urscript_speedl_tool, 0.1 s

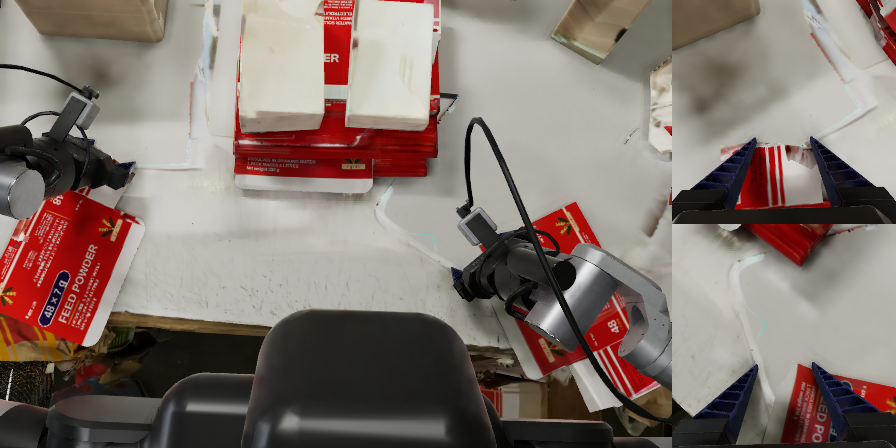R 227 980 126, -27 90 33, 77 -1 64, 80. L -384 980 300, 24 86 45, 88 0 -47, 81. Camera 992, 0 98 18, 100 0 0

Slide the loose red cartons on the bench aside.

speedl(in_tool([0.013, -0.017, -0.069, 0.05, -0.07, 0.00]), a=5) # right
rq_move(58) # right
speedl(in_tool([0.022, 0.008, -0.061, 0.00, 0.00, 0.00]), a=5) # left
rq_move(56) # left
